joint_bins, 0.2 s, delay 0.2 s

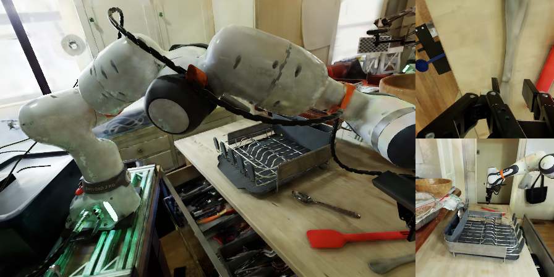R joints -31 66 18 -54 -18 121 -19, 740 -286 50, 3 0 -100, -7 100 -1, 31. Camera 293 -541 503, 4 90 -43, 99 -10 -12

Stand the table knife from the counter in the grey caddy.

129 132 128 130 128 130 129 93
